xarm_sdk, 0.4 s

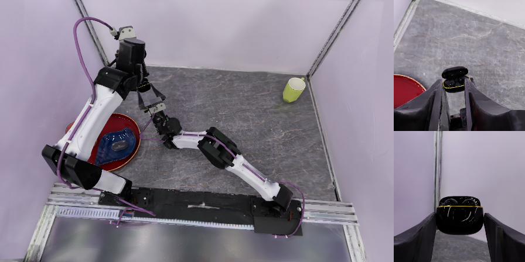R 395 255 221, 65 43 62, 51 -86 5, 54. L 386 261 344, 86 29 -43, 33 -94 3, 23. Camera -191 6 919, 50 3 -87, 7 -100 1
right.set_servo_cartesian([395.4, 254.7, 220.6, 4.8, -51.2, -152.9])
right.set_gripper_position(551)
left.set_servo_cartesian([386.1, 261.4, 344.5, 176.2, -64.7, 22.6])
left.set_gripper_position(238)

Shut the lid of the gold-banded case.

right.set_servo_cartesian([444.9, 187.6, 273.9, 0.6, -48.9, -139.5])
right.set_gripper_position(131)
left.set_servo_cartesian([406.1, 211.6, 401.9, 122.0, -65.1, 46.2])
left.set_gripper_position(235)
